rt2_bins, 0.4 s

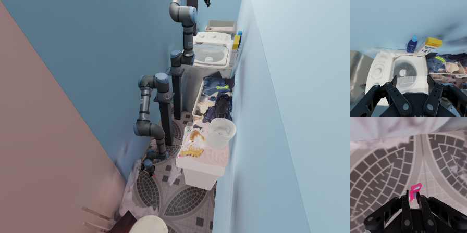R -51 -704 56, -3 9 -100, 14 99 8, 26. L 266 589 1343, 47 -2 -88, -2 -100 1, 88. Camera 440 -1329 1738, -20 66 -73, 97 26 -4

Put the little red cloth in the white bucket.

0 128 128 132 128 128 128 254 128 128 128 128 128 128 0
